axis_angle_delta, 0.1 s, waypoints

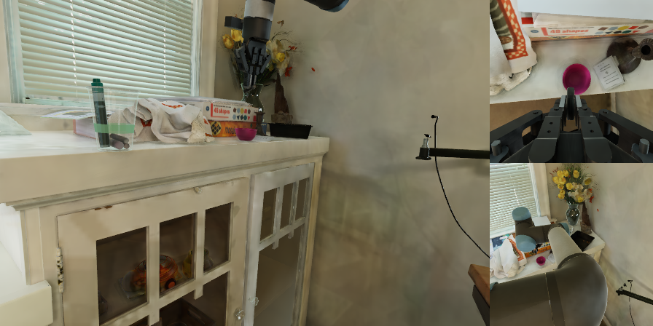R 713 -235 558, 13 -12 -98, -31 -95 8, 10. Camera 389 492 466, 40 -90 -17, -91 -42 6

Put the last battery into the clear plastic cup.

position: 2.6 11.4 1.3; rotation: 0.01 0.27 0.96 10.6; gripper: 0.0
